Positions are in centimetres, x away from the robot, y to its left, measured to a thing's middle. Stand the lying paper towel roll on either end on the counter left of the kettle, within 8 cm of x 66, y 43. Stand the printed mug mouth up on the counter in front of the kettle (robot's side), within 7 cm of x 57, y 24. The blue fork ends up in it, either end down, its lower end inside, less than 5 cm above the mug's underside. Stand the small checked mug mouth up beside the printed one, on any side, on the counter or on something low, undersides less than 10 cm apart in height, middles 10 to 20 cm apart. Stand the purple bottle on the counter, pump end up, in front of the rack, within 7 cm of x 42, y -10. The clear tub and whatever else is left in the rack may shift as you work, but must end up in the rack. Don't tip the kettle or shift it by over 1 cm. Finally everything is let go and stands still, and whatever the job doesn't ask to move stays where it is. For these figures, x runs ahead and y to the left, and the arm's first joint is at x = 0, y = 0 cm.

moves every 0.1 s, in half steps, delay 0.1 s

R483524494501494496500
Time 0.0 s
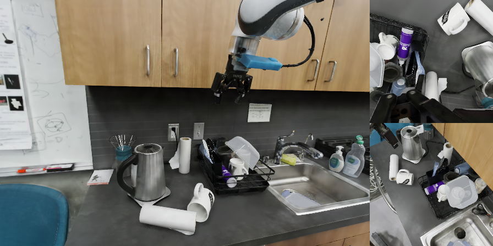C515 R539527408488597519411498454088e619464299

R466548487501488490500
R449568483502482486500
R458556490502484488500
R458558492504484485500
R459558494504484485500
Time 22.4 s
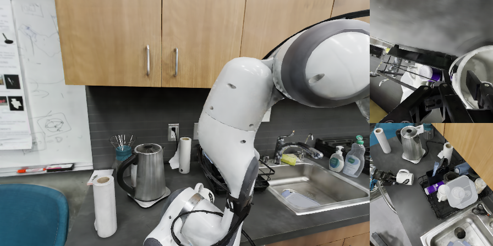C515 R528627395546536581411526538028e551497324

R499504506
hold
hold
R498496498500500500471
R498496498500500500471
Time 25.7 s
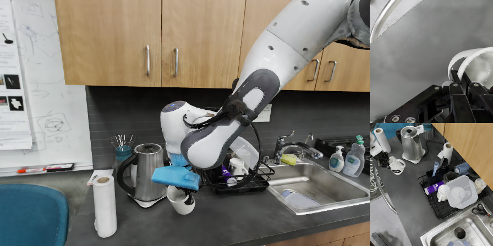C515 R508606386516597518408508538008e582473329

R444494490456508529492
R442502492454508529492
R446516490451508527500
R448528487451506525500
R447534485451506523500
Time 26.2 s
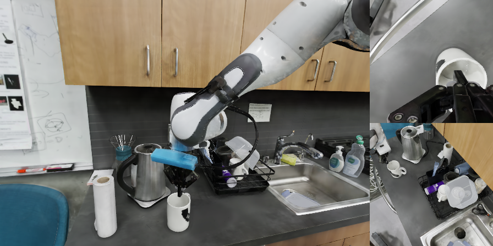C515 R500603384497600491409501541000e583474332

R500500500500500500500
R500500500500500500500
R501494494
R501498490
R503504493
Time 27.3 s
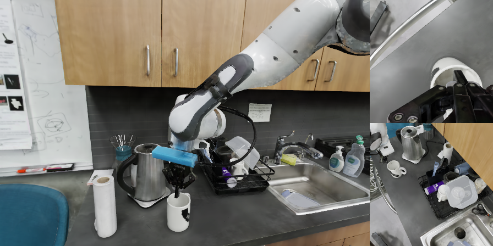C515 R498604383492599485409499541000e583475335

hold
hold
hold
hold
hold
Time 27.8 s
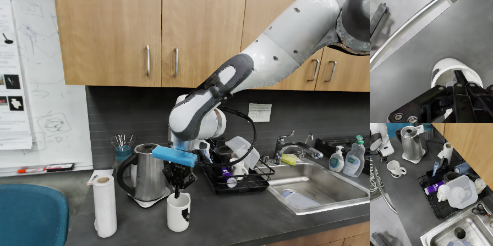C515 R498604383492598484409499542000e583475335

hold
R523512509498504498540
R547522518496508499540
R564534525496510499539
R569540529496510499529
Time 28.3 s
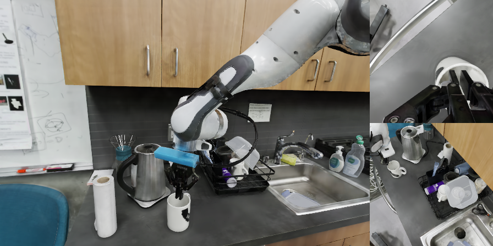C515 R501606384492598483411501545017e584475335

R547548519498506502520
R523556507500500502510
R504556499
R495554497
R492546497505496503494
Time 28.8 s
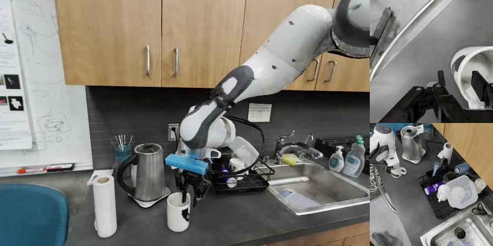C515 R509614386492598480413503549041e584476338

R490538497505496503494
R490524499505496503489
R492514501503496504493
R492506503503496504495
R493502505505494503500
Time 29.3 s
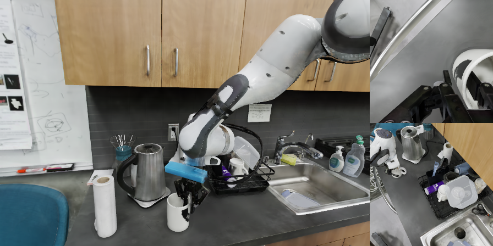C515 R509620385492598480413503550028e581478341

R495502505505494503500
R495502505505494503500
R496504503
hold
hold
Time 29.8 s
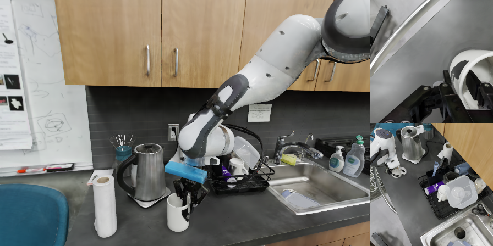C515 R508620385491598481412501548028e581478340

hold
R502500502500500498471
R500500502500500498471
R500498500500500500475
R500498500500500500485
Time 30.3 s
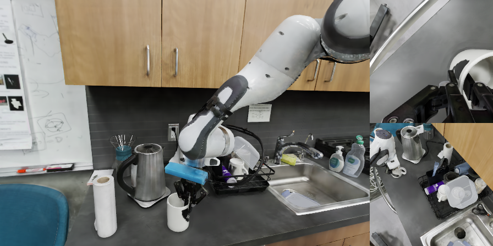C515 R508620385491598482412501548012e581478340

R500500498498500498491
R499500496498500498492
R499500496498500498492
hold
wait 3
R498480498
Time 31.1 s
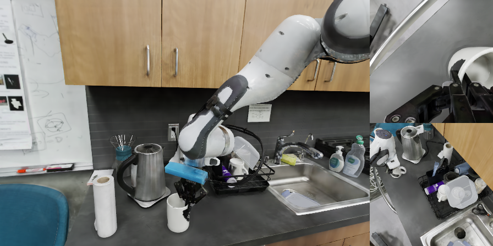C515 R508620386491598482412501548008e581478340

R494462499
R474460500
R458458502
R448460505
R454466507504502501492
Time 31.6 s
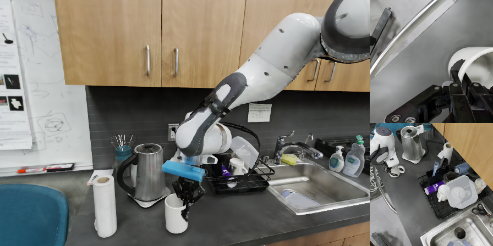C515 R505618383492598479412503547008e580478340

R461476510506502501492
R467486513506504501492
R470490516506504501492
R472492518506502501492
R470490518506502501492
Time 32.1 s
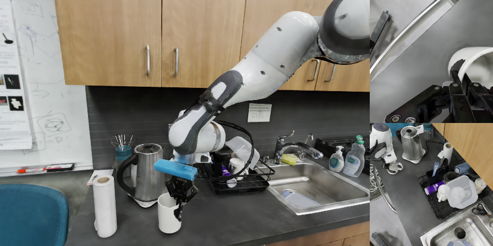C515 R500616382492597479412503547008e578479339

R470490518506502501492
R472488518506502501492
R478486517506502501492
R484484518506502501492
R488482518506502501492
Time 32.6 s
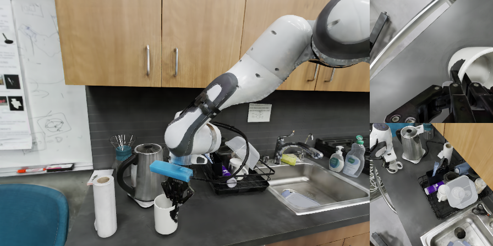C515 R496618382492597479412503547008e577481340

R490482518506502501492
R490482518506502501492
R492484515
R495486511
R499492504
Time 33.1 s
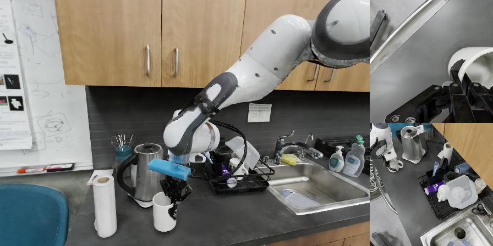C515 R495616384492598481412502548008e576481340

R502494502
R504496499
R504496499
R506496499
R506498499
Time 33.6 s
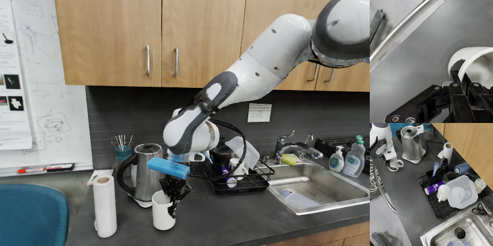C515 R494616384491598482412501548008e577481340

R506500497
R506502497
R504502497
hold
hold
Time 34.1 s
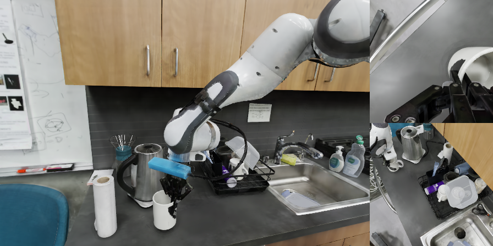C515 R495615384491598481412502548008e577481340

hold
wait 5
R500508500
R500518500498500500492
R500526500
R498532500496502501492
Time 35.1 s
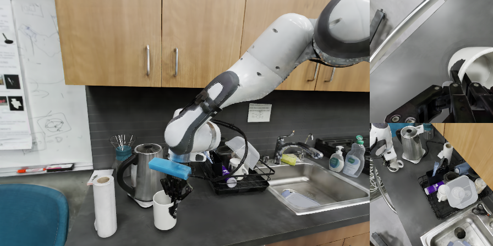C515 R495616384491598482412501548008e577481340

R496538501
R494540501494502501492
R492532501496502501526
R490524501496502501526
R488516502496502503525
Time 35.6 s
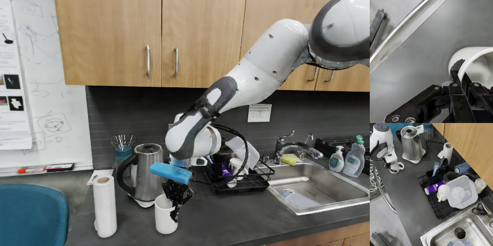C515 R497620384492598481413502549013e576482342

R490518499496502501516
R492518497494502501506
R493518497
R493518497
R494518499
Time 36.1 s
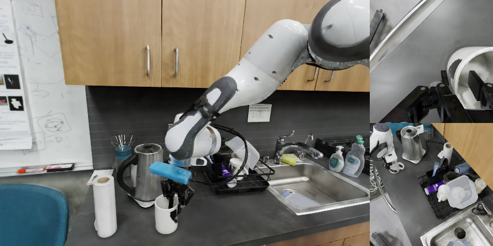C515 R496620384491598481413502550034e576482342

R494512499
R496506501
hold
hold
R509456507500498500500
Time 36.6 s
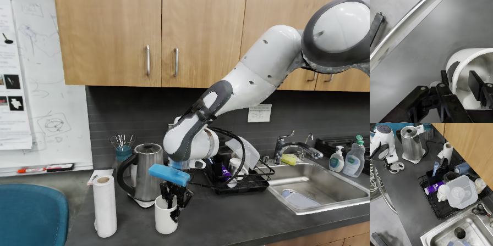C515 R495622384491597480414502550034e575484343

R516416516502496500500
R539408533504488499500
R563412544508480501500
R581432547512474500500
R596456549514470498507
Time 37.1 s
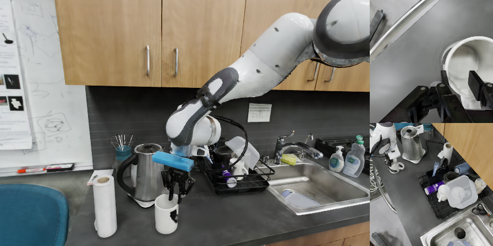C515 R497611390489597480411499545034e579480342

R606472545516468496507
R605478543516466496507
R607480543516466498500
R606478545518464497500
R604478546518464497500
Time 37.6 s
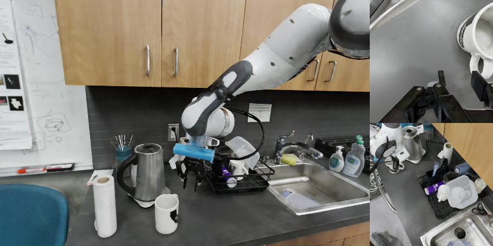C515 R511607400491598484404495527041e586476340

R604478546518464497505
R602480546520464499505
R600482546520466499500
R600486546520466499500
R598486547520464499500
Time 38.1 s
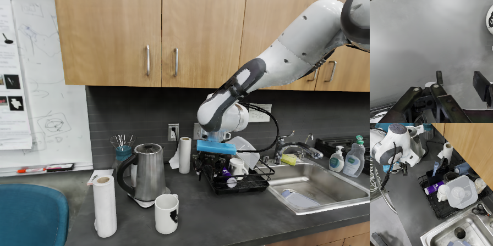C515 R527604410492599490400493505046e592473339

R596486547520464499500
R596488549520464501500
R598488549520464501500
R596488547518466499500
R595488545518466499500
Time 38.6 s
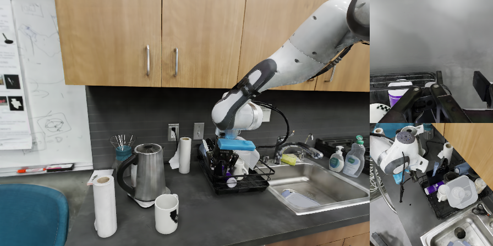C515 R543603421491600496402491483046e597472339

R593490545518464499500
R591490545518464499500
R591492545518466501500
R589492546518466501500
R585494544518466501500
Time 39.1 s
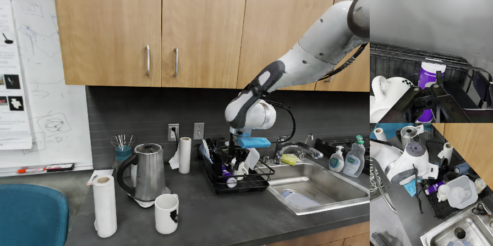C515 R559603432490599502408492461046e601472340

R583496545518466501500
R581498545517466504500
R577500544517468504500
R559502532512476502500
R549504529512480500500
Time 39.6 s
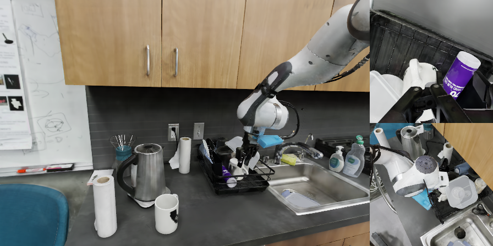C515 R574602440486599507419493442046e605472342

R538504527512482500500
R535504529512484500500
R532504528510488501500
R528502526508490499500
R523502523508492499500
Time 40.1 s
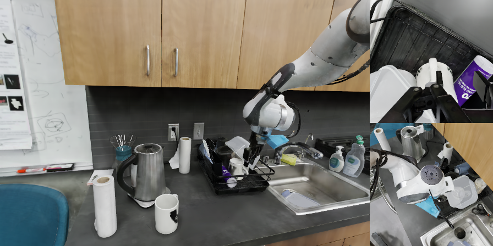C515 R581603444485598510425495434046e606472343

R519502521508492499500
R519502521508492499500
R519502521508492499500
R519500520508494501500
R514500516506496499500
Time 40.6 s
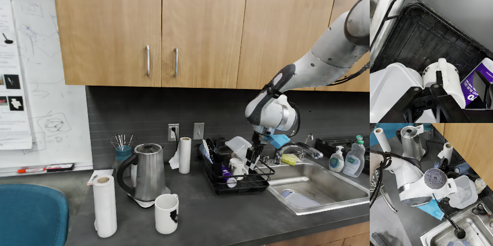C515 R584603447484598511429496430046e607473344

R510500513
R505500509
R503500508
R503500508
R503500508
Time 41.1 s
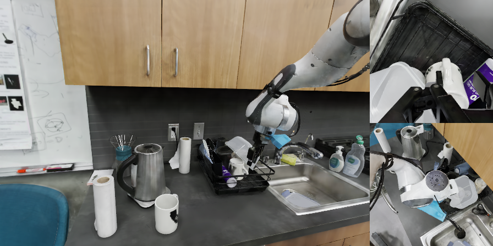C515 R585603448483598511430496429046e608473345

R503500504
hold
hold
hold
hold
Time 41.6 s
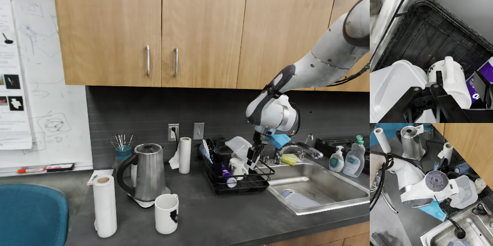C515 R586603449484598513430498429046e607473346

R496516503
R493532505502498500500
R489544508
R485550510
R483548510
R482542513
R480536517501500504500
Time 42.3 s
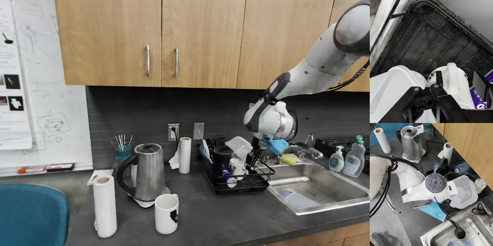C515 R585611449485598514431499428046e606476350

R480532517
R480528517
R482526517503500504500
R484524514503500504492
R484522514501500504492
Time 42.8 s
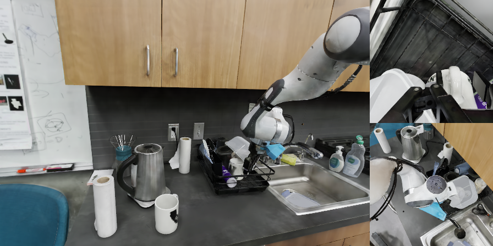C515 R583617451485598514431500427045e605479355

R487516510501500504487
R489508510501500504493
R491502507501502504495
R491498507
R491496507
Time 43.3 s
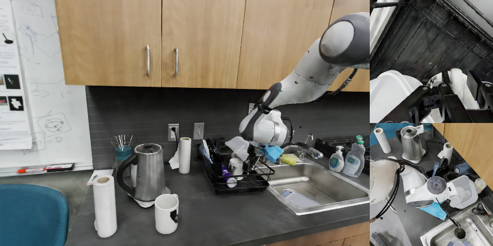C515 R582619452485598514432500427030e605481357

R491496505
R493498505
R496500503
hold
hold
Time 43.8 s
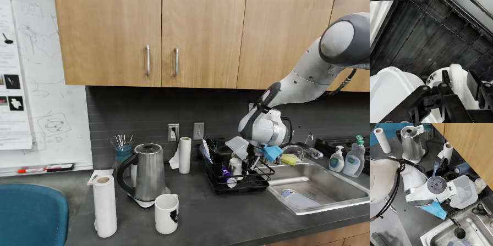C515 R581619453483597515431499428030e605481357

R500500500500498500469
R500500500500498500469
R500500498500500500472
R493500497498500500482
R493500497498500500485
